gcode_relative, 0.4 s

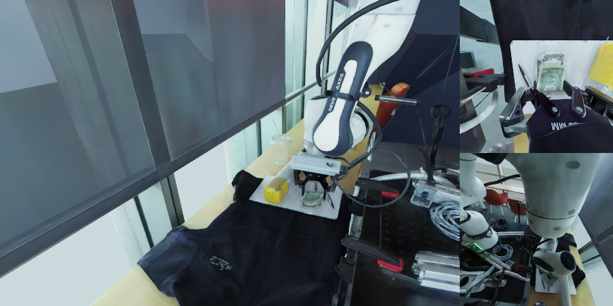R 492 -108 32, 1 0 -100, 99 12 1, 67. Camera 318 568 515, 56 -72 -41, -81 -58 -9

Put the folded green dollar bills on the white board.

G91 G1 X0.0 Y0.0 Z0.0 A0.0 B0.3 C0.0 S78.3
